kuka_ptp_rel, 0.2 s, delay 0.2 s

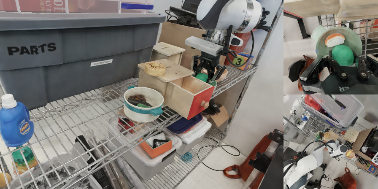R joints -9 60 -18 -78 24 135 60, 672 -267 37, 1 4 -100, 100 -9 1, 56. Camera 357 382 353, 61 -60 -51, -65 -75 10

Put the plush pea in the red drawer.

PTP_REL {A1 0.08, A2 -2.81, A3 0.41, A4 -0.25, A5 -1.77, A6 -1.42, A7 -5.89}
GRIP(16.3)
